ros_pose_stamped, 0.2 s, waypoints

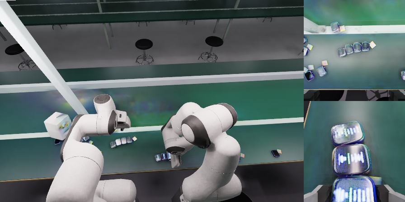R 258 -110 19, 0 37 -93, 100 -3 -1, 50. L 329 233 314, 0 2 -100, -1 -100 -2, 78. Camera -113 35 1107, 63 -3 -78, -6 -100 -1
right_pose: {position: {x: 0.2576, y: -0.1097, z: 0.0194}, orientation: {x: -0.706, y: -0.683, z: -0.130, w: 0.135}}
right_gripper: {position: 0.0497}
left_pose: {position: {x: 0.3294, y: 0.2335, z: 0.3138}, orientation: {x: -1.000, y: 0.005, z: -0.002, w: 0.009}}
left_gripper: {position: 0.0780}

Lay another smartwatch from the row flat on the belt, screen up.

right_pose: {position: {x: 0.2742, y: -0.1161, z: 0.0579}, orientation: {x: -0.707, y: -0.682, z: -0.133, w: 0.133}}
right_gripper: {position: 0.0447}
